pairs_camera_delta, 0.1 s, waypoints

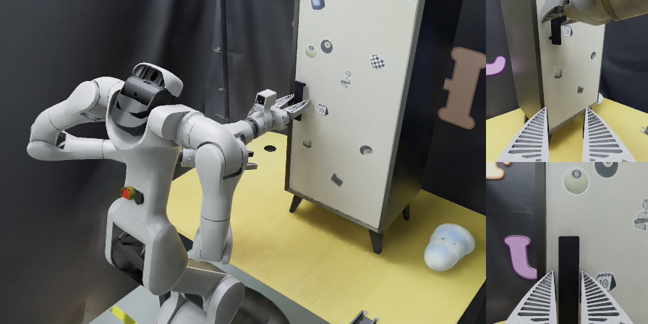R 190 -203 1856, 69 -41 60, 73 39 -57, 45. L 28 -7 1912, 97 8 24, 16 56 -81, 64. Camera 1404, 0 -83 -56

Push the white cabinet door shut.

R: position x=+4 y=-1 z=+2 rotation rx=+0.0 ry=-0.7 rz=-0.4 grip=+1 | L: position x=+0 y=+0 z=+0 rotation rx=+0.0 ry=+0.0 rz=+0.1 grip=+1
